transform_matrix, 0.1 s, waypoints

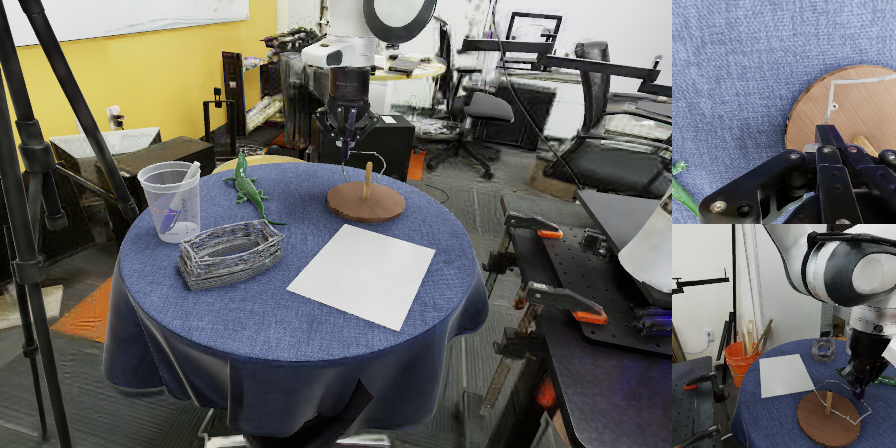R 534 -193 91, -2 -1 -100, -100 -2 2, 2. Camera 413 556 378, 15 -84 -52, -98 -21 6
matrix: 0.024 -1.000 -0.015 0.534 -1.000 -0.024 -0.006 -0.193 0.005 0.015 -1.000 0.091; gripper: 0.002

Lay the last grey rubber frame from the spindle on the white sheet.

matrix: 0.038 -0.999 0.001 0.527 -0.999 -0.038 0.002 -0.186 -0.002 -0.001 -1.000 0.132; gripper: 0.000
